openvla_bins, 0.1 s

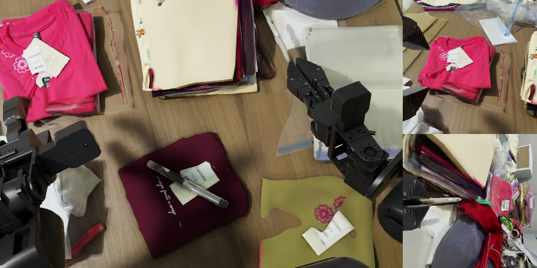R 188 -130 827, -33 -71 62, 93 -37 7, 10. L -287 -23 714, -27 -45 85, 30 80 52, 59. Camera 860, 0 -20 -98

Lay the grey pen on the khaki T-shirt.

130 136 125 130 127 127 0 128 128 128 128 128 128 142
